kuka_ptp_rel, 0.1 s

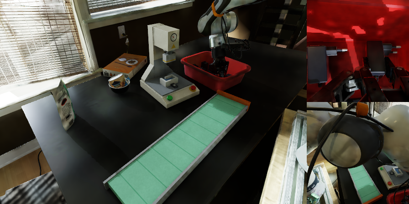R joints -37 54 -8 -81 5 108 -26, 433 -402 51, -35 29 -89, 34 93 17, 28. Camera 191 502 535, 51 -63 -59, -80 -60 -4

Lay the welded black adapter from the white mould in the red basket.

PTP_REL {A1 0.00, A2 0.04, A3 0.00, A4 0.06, A5 0.00, A6 -0.05, A7 0.00}
GRIP(4.2)
